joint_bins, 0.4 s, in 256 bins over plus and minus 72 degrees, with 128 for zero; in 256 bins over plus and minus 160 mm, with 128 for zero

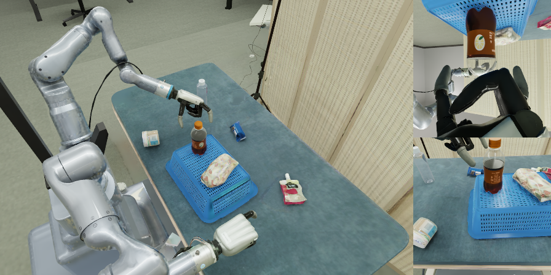R joints 6 -65 3 -94 -84 81 -14, 340 -396 167, 32 56 -76, 91 4 42, 103, tips -41 70 135, -47 164 138, -44 86 82, -52 85 64, -65 83 51. L joints -69 -62 -9 -112 37 44 0, 414 34 220, -21 -89 -40, 97 -24 1, 102, tips 34 65 136, 48 157 141, 48 82 96, 54 78 73, 64 80 57. Camera 89 -647 946, 33 60 -73, 88 -48 0

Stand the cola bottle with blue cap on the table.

128 128 128 128 128 128 128 255 128 128 128 128 128 128 128 128 128 128 128 128 128 128 128 124 113 130 132 121 137 135 255 128 128 128 128 128 128 128 128 128 128 128 128 128 128 128
